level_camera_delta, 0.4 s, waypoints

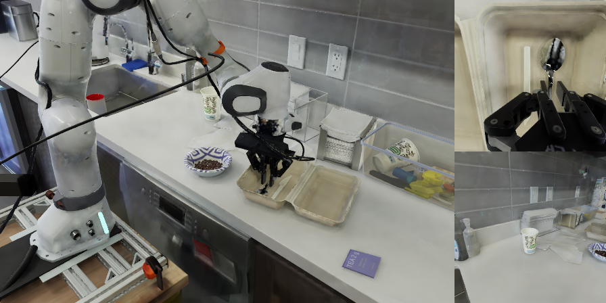R 116 664 968, 0 100 0, -87 0 49, 23. Camera 688, 0 50 86, 100 0 0

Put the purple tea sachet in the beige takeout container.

R504460492500500500539
